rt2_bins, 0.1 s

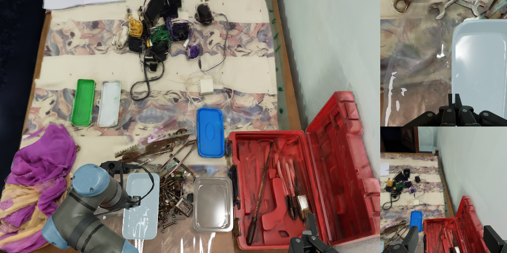R 256 -225 727, 81 -18 -56, -14 -98 11, 88. L 400 171 119, 2 -11 -99, -3 -99 11, 3. Camera 195 -25 1153, 42 -1 -91, -1 -100 0

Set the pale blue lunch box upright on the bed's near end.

0 128 128 128 128 128 128 0 112 141 127 127 128 129 255
